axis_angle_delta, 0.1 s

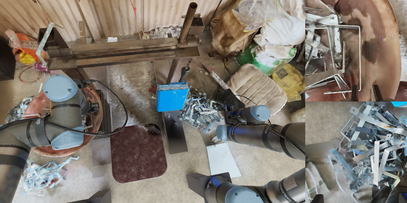R 382 -539 345, 18 0 -98, 98 -1 18, 86. L 456 250 601, 9 10 -99, 11 -99 -9, 19. Camera 228 23 1286, 33 -11 -94, -16 -99 6

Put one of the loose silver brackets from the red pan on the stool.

right position: 0.0 0.0 0.0; rotation: -0.59 -0.79 0.17 0.1; gripper: 8.7
left position: 0.8 0.3 -1.8; rotation: -0.44 0.78 0.43 0.8; gripper: 1.9
